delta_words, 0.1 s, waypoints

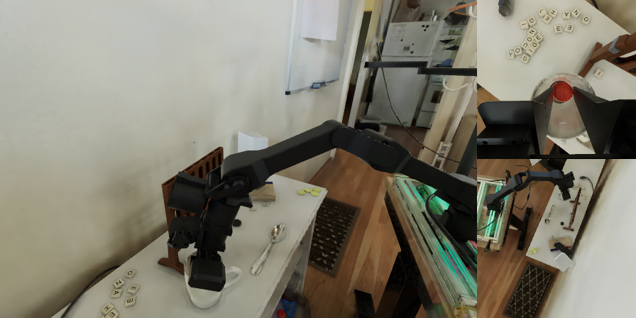R -82 420 359, -34 94 -4, -9 1 100, 28. Camera 502, 0 41 91, 100 -1 0

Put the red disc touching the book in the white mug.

R right 3 up 8 tipaway 0 open 8
